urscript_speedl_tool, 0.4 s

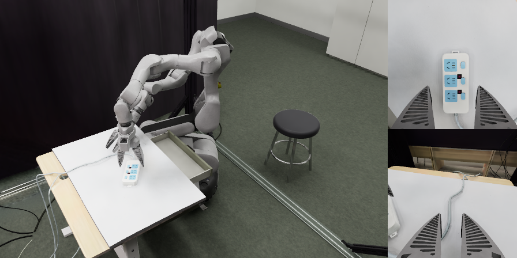R -452 1139 1482, -53 59 -61, -76 0 65, 47. L -313 1120 1320, 2 100 -3, -100 2 0, 105. Base. Camera 1187, 0 56 83, 100 0 0

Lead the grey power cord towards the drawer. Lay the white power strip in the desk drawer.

speedl(in_tool([0.007, -0.015, 0.002, 0.01, 0.00, -0.01]), a=5) # right
rq_move(156) # right
speedl(in_tool([-0.006, 0.002, -0.002, -0.06, -0.05, -0.03]), a=5) # left
rq_move(31) # left
set_base([0.000, 0.000, 0.000])
